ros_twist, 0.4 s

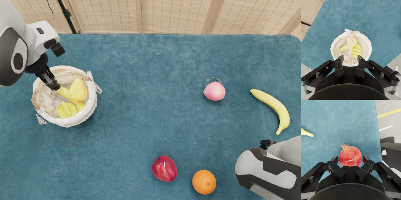R 344 -383 46, 0 0 -100, -98 22 0, 85. L 533 305 219, 0 0 -100, -72 -69 0, 49. Camera 249 -17 846, 36 2 -93, 7 -100 1

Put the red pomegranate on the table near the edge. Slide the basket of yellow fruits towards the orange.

right_twist: {linear: {x: -0.001, y: 0.001, z: -0.023}, angular: {x: 0.00, y: 0.00, z: 0.00}}
right_gripper: {position: 0.085}
left_twist: {linear: {x: 0.001, y: 0.000, z: -0.017}, angular: {x: 0.00, y: 0.00, z: 0.00}}
left_gripper: {position: 0.045}
